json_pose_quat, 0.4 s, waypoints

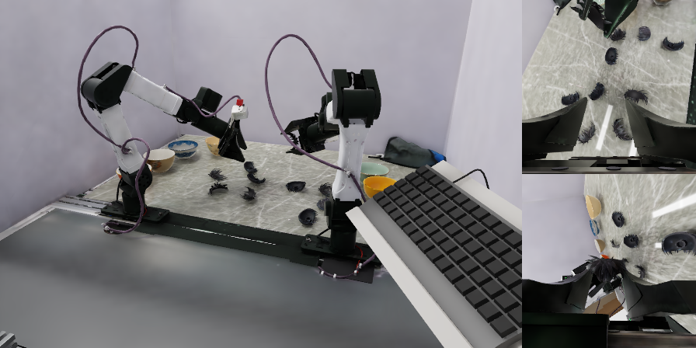R 328 -76 170, 50 72 -48, -29 -39 -88, 61. L 273 64 141, 34 -81 -48, -94 -29 -18, 78. Camera -875 -388 592, 87 30 -40, 32 -95 0
{"right": {"position": [0.328, -0.076, 0.170], "rotation": [0.488, -0.820, 0.262, -0.147], "gripper": 0.061}, "left": {"position": [0.273, 0.064, 0.141], "rotation": [0.239, 0.663, -0.548, 0.452], "gripper": 0.078}}

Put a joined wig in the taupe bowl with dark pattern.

{"right": {"position": [0.324, -0.085, 0.138], "rotation": [0.344, -0.905, 0.210, -0.137], "gripper": 0.054}, "left": {"position": [0.257, 0.088, 0.122], "rotation": [0.152, 0.636, -0.664, 0.363]}}
